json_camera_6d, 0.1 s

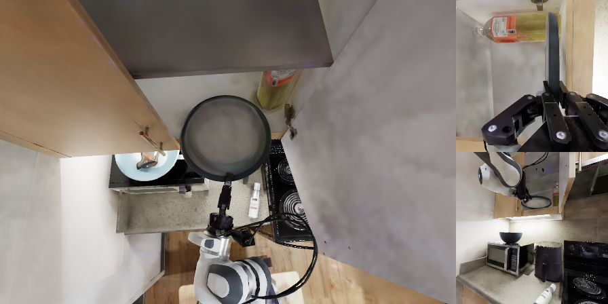R 3 78 664, 20 -97 17, 0 17 99, 15. Camera 1351, 0 -29 -96
{"arm": {"position": [0.003, 0.078, 0.664], "rotation": [0.981, 0.194, -0.030, -0.003, 0.169, 0.986], "gripper": 0.015}}

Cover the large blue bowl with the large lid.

{"arm": {"position": [0.004, 0.127, 0.654], "rotation": [0.987, 0.163, -0.012, -0.017, 0.176, 0.984], "gripper": 0.000}}
